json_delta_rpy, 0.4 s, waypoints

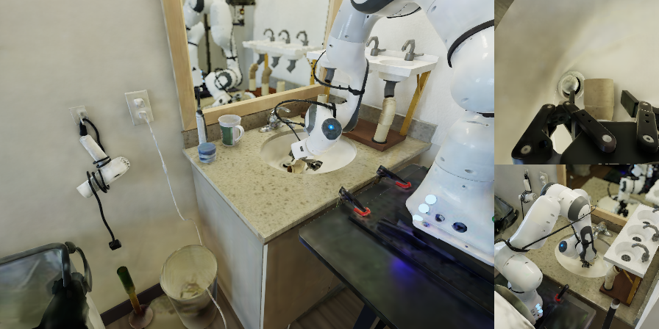R 531 -13 -112, 58 -20 -79, -74 -55 -40, 71. Camera -159 633 489, 74 -40 -55, -48 -88 -1

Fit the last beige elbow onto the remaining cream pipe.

{"arm": {"position": {"x": 7.2, "y": -4.8, "z": -16.5}, "rotation": {"roll": -1.0, "pitch": 0.8, "yaw": -0.4}}}
